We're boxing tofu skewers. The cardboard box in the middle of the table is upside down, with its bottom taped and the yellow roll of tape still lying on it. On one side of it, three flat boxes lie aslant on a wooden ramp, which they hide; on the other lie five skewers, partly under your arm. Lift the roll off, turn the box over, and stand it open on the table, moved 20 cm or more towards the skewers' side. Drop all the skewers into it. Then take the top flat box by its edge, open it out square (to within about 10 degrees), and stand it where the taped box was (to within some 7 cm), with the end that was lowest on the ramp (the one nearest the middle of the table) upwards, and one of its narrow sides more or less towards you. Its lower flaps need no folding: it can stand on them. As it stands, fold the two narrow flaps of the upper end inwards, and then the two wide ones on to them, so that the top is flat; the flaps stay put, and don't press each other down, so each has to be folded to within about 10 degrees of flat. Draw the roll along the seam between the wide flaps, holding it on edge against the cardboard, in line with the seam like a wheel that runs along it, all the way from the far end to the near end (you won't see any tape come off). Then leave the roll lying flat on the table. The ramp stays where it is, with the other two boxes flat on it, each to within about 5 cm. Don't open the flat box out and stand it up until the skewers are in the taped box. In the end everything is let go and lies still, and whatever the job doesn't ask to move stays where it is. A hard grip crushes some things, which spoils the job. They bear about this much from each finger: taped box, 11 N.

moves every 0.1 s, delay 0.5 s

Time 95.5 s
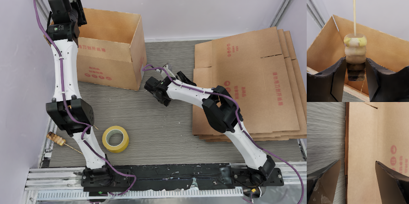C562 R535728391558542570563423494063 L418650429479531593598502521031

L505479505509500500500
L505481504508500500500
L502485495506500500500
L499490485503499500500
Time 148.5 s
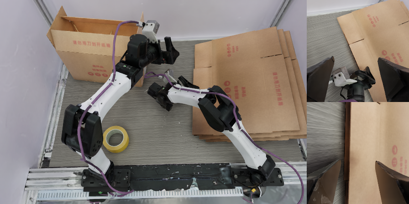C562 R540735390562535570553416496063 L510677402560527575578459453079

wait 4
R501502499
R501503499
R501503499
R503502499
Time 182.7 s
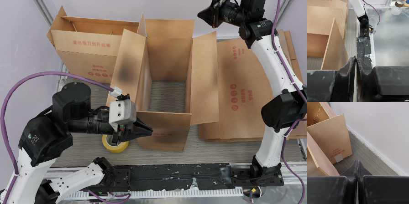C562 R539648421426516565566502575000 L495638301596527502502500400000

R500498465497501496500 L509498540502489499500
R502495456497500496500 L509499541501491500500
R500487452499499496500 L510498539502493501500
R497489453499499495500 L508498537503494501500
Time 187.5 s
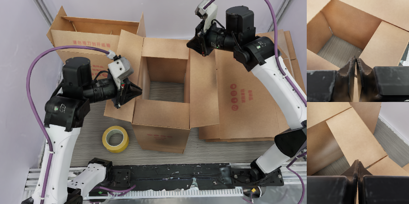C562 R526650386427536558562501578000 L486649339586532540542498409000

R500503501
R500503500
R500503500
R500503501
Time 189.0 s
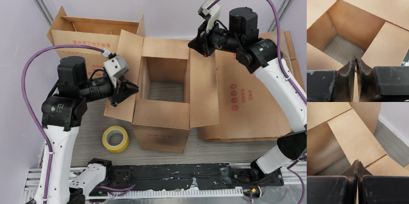C562 R527649385426534558562502578000 L484648341585531543545499411000

R532495481505506505500 L469496513504498494500
R532497479506505506500 L469499513504497494500
R526498482505504505500 L476500510504498494500
R520507483506503506500 L482512510505499494500
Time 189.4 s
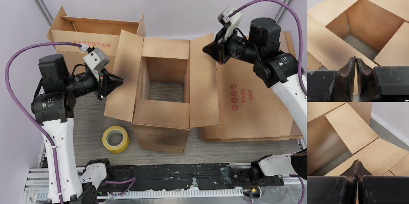C562 R540647377430529566569501573000 L469646349579527555557499418000

R514517485507502506500 L486524511505501493500
R508520490505500505500 L491524509504501494500
R506522492506500505500 L493525510506501494500
R502518494509500506500 L497524510508501495500
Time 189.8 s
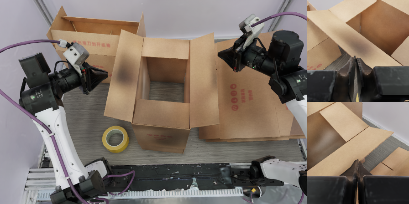C562 R550647371435524572574501567000 L458645354576522561563499422000

R491519496508497505500 L509522506507503495500
R480511499506495504500 L519513504506505496500
R468493506506492503500 L531498501506508498500
R460490508504491502500 L539493498504510499500
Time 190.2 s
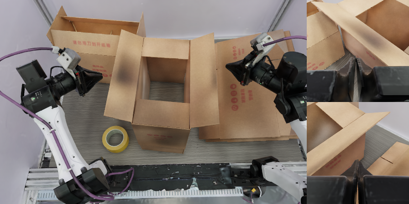C562 R558654364437518576577502564000 L451653358575516565566497425000

R463487510501491500500 L535487498501509501500
R469478510500493499500 L529485499498507502500
R474463510500494498500 L523481501495505504500
R475459506500494497500 L522478500494504505500
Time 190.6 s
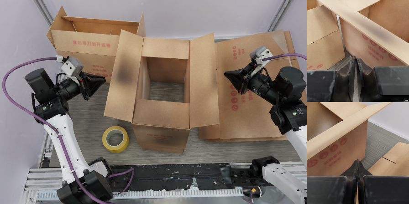C562 R558662362436514576577502564000 L452661360575511565565496424000

R471466503498495495500 L526482498493503506500
R469476503496496493500 L528489495493501506500
R467486503495498492500 L530496495492499507500
R468490505495500492500 L530499496492497507500
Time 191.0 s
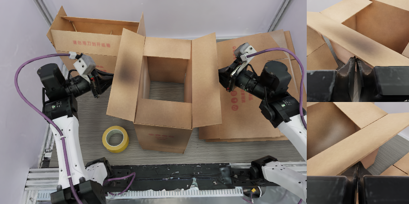C562 R546660364428514568569503573000 L464656359584508554554501416000

R469497505495501492500 L529504498492496507500
R470502505495501492500 L527510498491495507500
R471507505495501492500 L525514499491494507500
R471510505495501491500 L524516500490494507500
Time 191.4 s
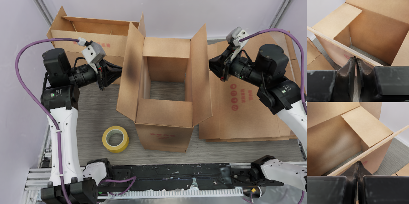C562 R537650366424517563564502576000 L473648358587514548548502412000

R473514505495501491500 L521519501491494507500
R476517504495501492500 L518522502491494507500
R481521503495501492500 L513525502491494507500
R484523503495501492500 L510528502491495507500
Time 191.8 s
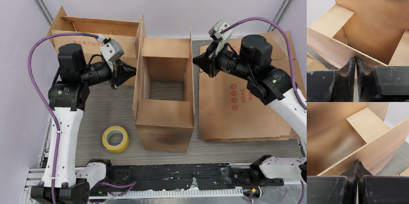C562 R528648367425524561564502577000 L483647357586522546546503411000

R486526502494501492500 L508532502491495507500
R486529502494501491500 L508535501491495507500
R486531502493501491500 L509539501491496508500
R486532501493501491500 L509541501491496508500
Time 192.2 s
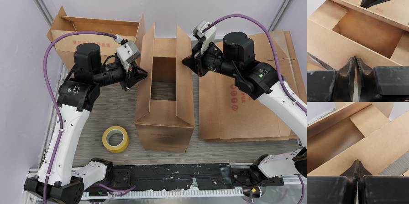C562 R520651368426531560564501577000 L491650356584529545547503412000

R488530501493500492500 L508536502492496507500
R489526500494500493500 L506533502493496506500
R492519499495500494500 L503525503494496504500
R494515498496500495500 L502519502495496503500
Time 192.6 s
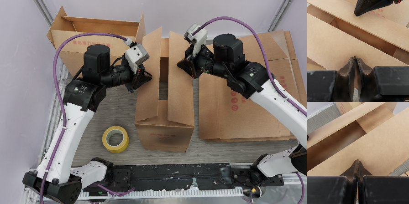C562 R517655368428535559564501577000 L494654356582534546547503412000

R495513498497500495500 L501515502496496502500
R495513498497500495500 L501515502496497502500
R495504498497500495500 L501505502496497502500
R495495498496500495500 L501497502496497502500
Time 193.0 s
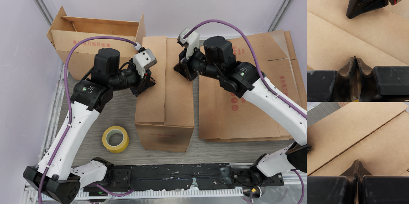C562 R514662369430541558564501577000 L497661355580541544548502412000

R496487498497500496500 L500487502496497502500
R499478498498500497500 L499478500497498501500
R501481497 L499479498
R500487497 L499486497
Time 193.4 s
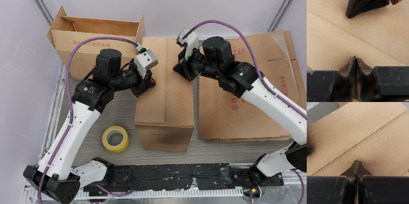C562 R513662369430541558564501577000 L497662355579542544548502412000

R500497498 L499496497
L499499498
R498498500 L500497499
R497496500 L500496499
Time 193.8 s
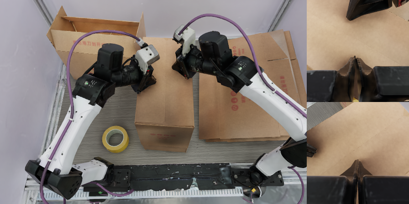C562 R512659370431545557564501577000 L497659357578545544549500413000

R497495500 L500496499
R498495500 L500496500
R500497500 L500496500
L500497500
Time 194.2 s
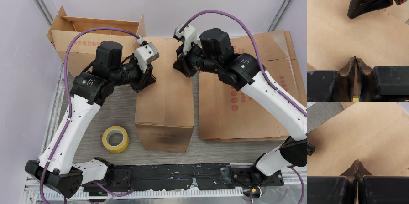C562 R513658369432547556564501577000 L497658356578546544549499413000

L501497500
hold
hold
hold
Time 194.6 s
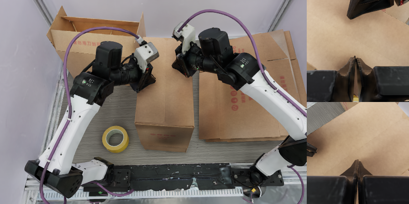C562 R512657369432546556564501577000 L497658356577546544550499413000

hold
hold
R504498495501499500500 L493497502501498500500
R508495489503497499500 L487494505501497500500
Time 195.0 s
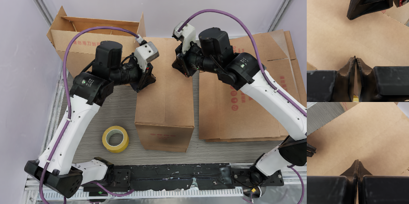C562 R512656369432546557564501577000 L497657356577545544550499414000

R516490478505495498500 L474488509501494500514
R525485467508492498500 L463484512500492500506
R526484465508492498500 L464486510500494500500
R527483461509490498500 L464494504498495501500
R524485461509489497500 L464503499497496502505
R522494462507489495500 L462506498497495502506
R518498461508489494500 L460507495497494502512
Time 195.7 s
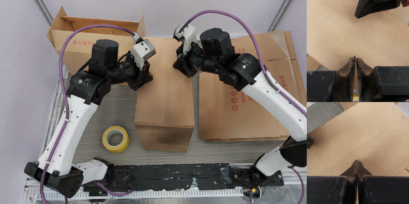C562 R514656367432546557563498577000 L493654358575544549555499416005

R515500460509489493500 L459506491498494501510
R512503461510489492500 L461505488499494501506
R508504459514490491500 L463509485499492502507
R505506458517491489500 L468517484496490504506
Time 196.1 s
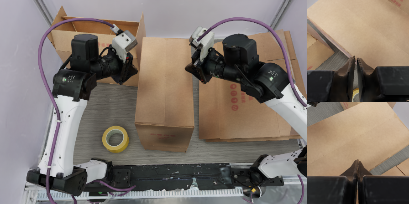C562 R523647357428540558559490580000 L480651361569545557564500423004

R503509471513495490500 L480518486495493503505
R503507474516497490500 L488529487491490505500
R504508475518499489500 L491537489488486507500
R503511480515499490500 L493534490489488506500
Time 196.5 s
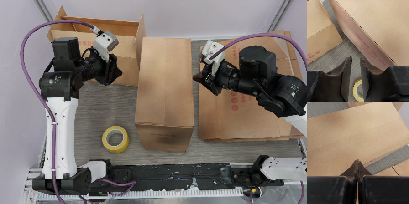C562 R527644345424536553549479585000 L466652362560548564574499432015

R503505476518498491500 L494533490489485507506
R506502478520501492500 L491535491488481507505
R504504483517501493500 L492531492489483506500
R502502478518500493500 L492534492488481506500
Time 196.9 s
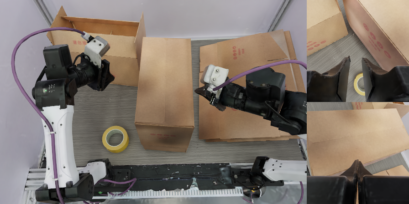C562 R527643334421534551540466585000 L460654359554550568579500438020

R503501481521502493500 L489535492487478506500
R496505476524501491500 L490543488484476506506
R492509476526500490500 L491546486483475506506
R487515488526502490500 L489546485482473506507
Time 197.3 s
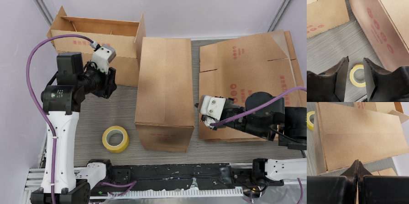C562 R525645320419533549527447580000 L460664355541562567586500449025

R482520493526502489500 L488546484481472505500
R477523494526501489500 L488547484481472504505
R474522492526499489500 L489549484480472504500
R474522492525498491500 L490550482479472503505
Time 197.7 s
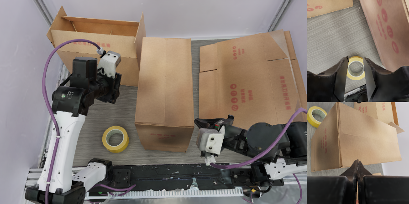C562 R524646309418530549516431570000 L460673353526571565593499463028

R474523493524497492500 L491548482479473502500
R478528500519498494500 L491548481479473501500
R480532506515499496500 L492547479480474500500
R485528510509500499500 L493547478480475499505
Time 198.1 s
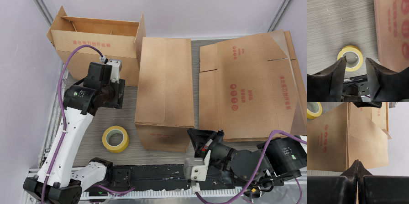C562 R518653305420528554504414551000 L459684349510581557599498485035

R489524512505501502500 L493546477480475499505
R493513510502501503500 L494545478480475497507
R495506506500500503500 L494541479481477497500
R496503503 L495534481484481496500
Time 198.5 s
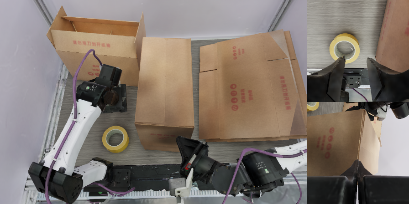C562 R511663302421526555492406532000 L458696346499591542600498509038

R497505503 L497528483487484496500
R498506503 L498524485489487496500
R498506503 L498523486490488497500
R499506503 L498521487491490497500
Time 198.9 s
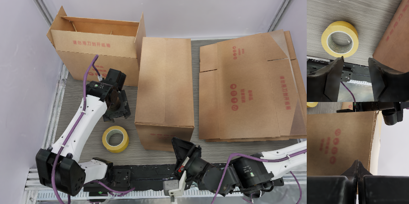C562 R508669304421523557490404526000 L458707342493596528596499528044

R499506501 L497519487491491497500
R499504500 L497516488492493498500
R500502500 L497516488492494498500
L497517487492494498500
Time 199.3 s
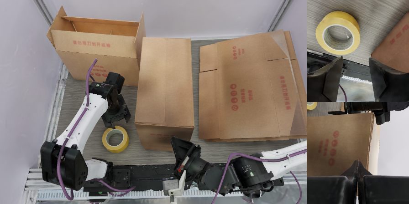C562 R508668304421522557492404526000 L457715339493599515590499544046

L497517486492494498500
L496514487493495499500
L497511488494496500500
L497510489494497500500
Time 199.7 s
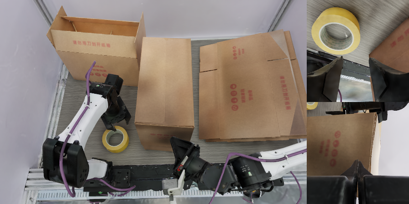C562 R507670305421522557492404526000 L457718338495599511586498551046

L496509489494498500500
L496509488494498500500
L496509488494499501500
L497508489495499501500
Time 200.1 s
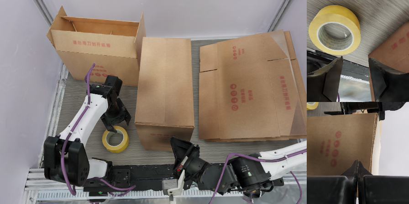C562 R507670304421522557491404526000 L457720338497600509584498554046

L498504493496499500500
L499502495
L499500498
hold
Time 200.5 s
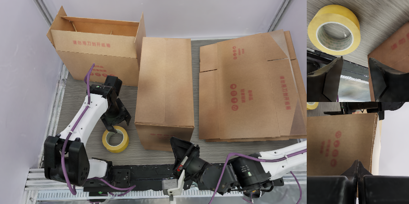C562 R507670305421522557491404526000 L457721337497600508583498555046

hold
hold
hold
hold
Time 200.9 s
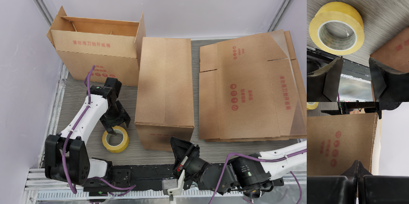C562 R507670305421522557491404526000 L457722336497600505583500556046

L499506500500499501500
L499513502500497501500
L499525505500494500500
L499531509501492500500
L500526513503493500500
L502522515505495500500
L503519516506497500500
L502519514506499500500
L502517511505499500500
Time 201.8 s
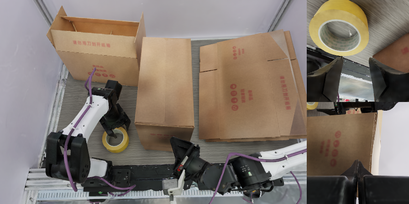C562 R507670305421522557492404526000 L456725333496600501582503557046

L502514511505500500500
L501511511505500500500
L501510510505500500500
L501510509504500500500
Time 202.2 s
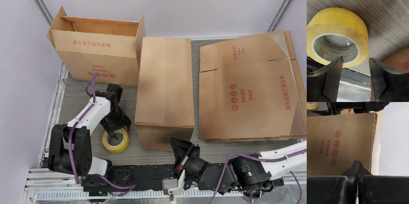C562 R507670305421522557492404526000 L456734335496600499578503562046

L501508508504500500500
L501507508503500500500
L500507508503500500500
L500505507503500500500
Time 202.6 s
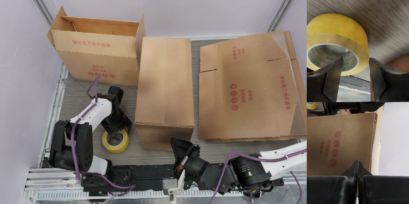C562 R507670305421522557492404526000 L456738335496600500578503563046

L500503507503500500500
L500501506503500500500
L500501506503500500500
L500500506503500500460
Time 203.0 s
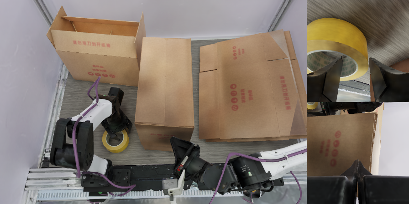C562 R507670305421522557492404526000 L456741336496600500578503563046

L500501506503500500460
L500500505503501500465
L498498502501501501477
L499498501501501501477
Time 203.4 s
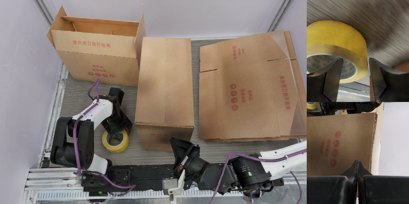C562 R507670305421522557492404526000 L456742336496600500578502563046

L499498500501501501477
L499498501
L499498501
L499498501
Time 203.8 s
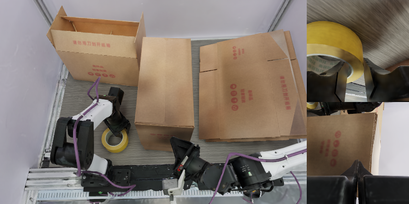C562 R507670305421522557492404526000 L457742337497600503577500564024

L499498501
L499498501
L499498501
L499498501
L499498501
L499498501
L499498501
L500498501
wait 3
L499494501
L497489502
L493476504
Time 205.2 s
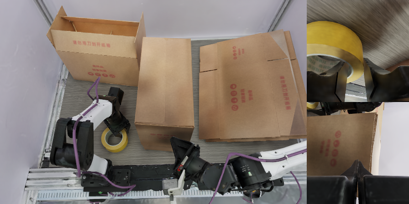C562 R507670305421522557492404526000 L456741337497600504577500564024

L489464507
L487455510501501500490
L488453508502503501490
L492458503504506501490
L495463500506509501490
L498467500509511497490
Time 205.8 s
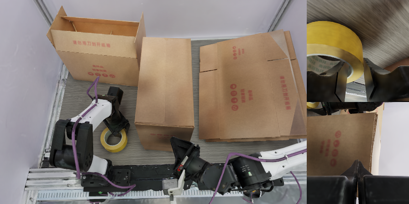C562 R507670305421522557492404526000 L455739338497600504578500563024

L500468504511512494490
L502467508512514489490
L505466512512515485490
L508463514514517484490
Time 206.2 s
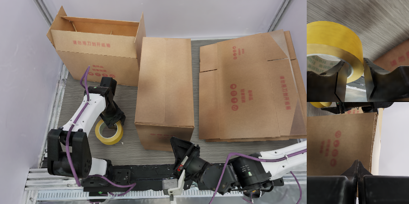C562 R507670305421522557492404526000 L453726342497599510580496560024

L511461515516520484490
L513459516519521486490
L513456517522522487490
L512456518524522489490
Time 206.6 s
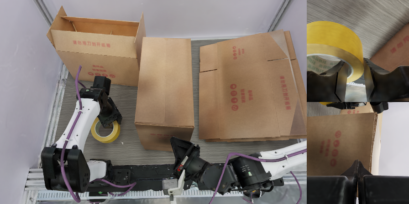C562 R507670305421522557492404526000 L451718340502598519585488551024

L512455518525522489490
L512454519527522491490
L513453521528522492490
L513452522529521493490
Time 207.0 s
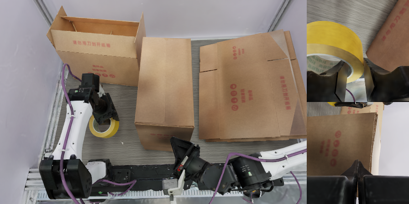C562 R507670305421522557492404526000 L452709342517594528590473536024

L513450523530521494490
L512449523532521495490
L512448524533521496490
L512447525535522497490
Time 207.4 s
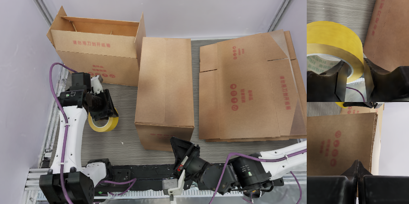C562 R507670305421522557492404526000 L453701343527588538592464517024

L511445527536522498490
L511443529538522499490
L511440530539521500490
L511439529540521501490
